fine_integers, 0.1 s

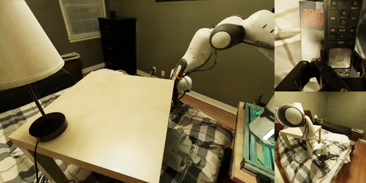R 540 -129 63, -2 -1 -100, -86 52 1, 50. Camera 267 732 818, 49 -66 -57, -82 -57 -4
54040,-12907,6278,15330,-27179,21,4980

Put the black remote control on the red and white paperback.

54842,-13531,4835,15214,-27486,70,1017
